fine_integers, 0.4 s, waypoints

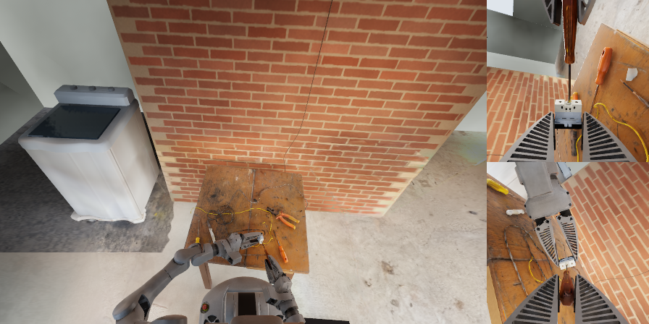R 373 -102 151, 94 26 -20, 31 -46 83, 23. L 501 -57 123, 40 -87 -29, -28 19 -94, 40. Camera -93 46 1293, 70 -2 -71, -1 -100 2
37297,-10178,15130,17068,12810,16133,2260,50117,-5745,12297,-7132,23014,-17713,3976

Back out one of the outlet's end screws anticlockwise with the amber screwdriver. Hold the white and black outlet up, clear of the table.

37442,-10378,15261,20577,9666,18278,1206,50088,-5770,12303,-7142,23012,-17718,2923
